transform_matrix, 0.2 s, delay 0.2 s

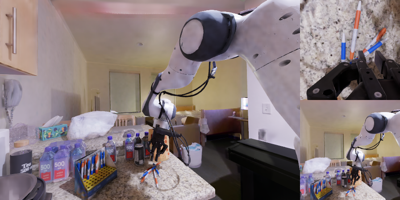R 552 -139 90, 2 32 -95, 47 84 29, 23. Camera 113 326 417, 70 -71 1, -71 -70 -2
matrix: -0.885 0.466 0.018 0.552 0.447 0.836 0.320 -0.139 0.134 0.291 -0.947 0.090; gripper: 0.023

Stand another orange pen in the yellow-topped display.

matrix: -0.813 0.578 -0.073 0.550 0.535 0.790 0.300 -0.145 0.231 0.204 -0.951 0.070
